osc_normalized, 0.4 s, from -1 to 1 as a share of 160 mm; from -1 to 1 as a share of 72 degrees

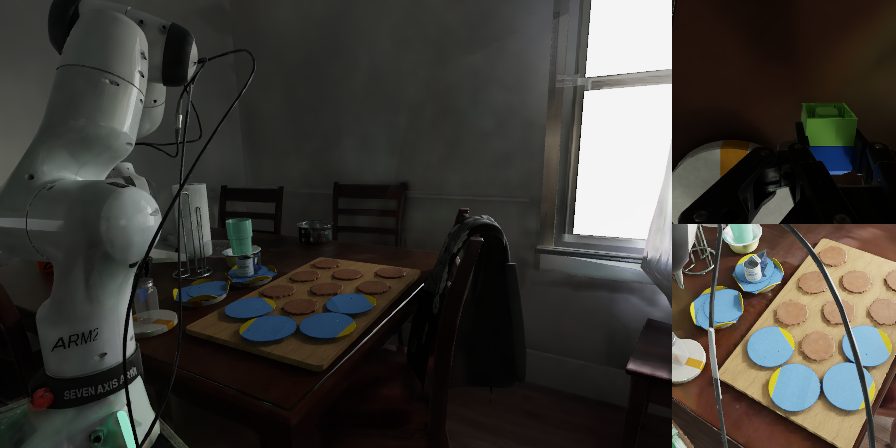R 213 479 47, 0 -1 -100, 84 55 0, 32. Camera -123 -622 437, 69 69 -21, 70 -71 -4

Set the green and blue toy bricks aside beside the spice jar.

[-0.002, -0.004, -0.041, 0.000, 0.002, -0.001, 0.99]
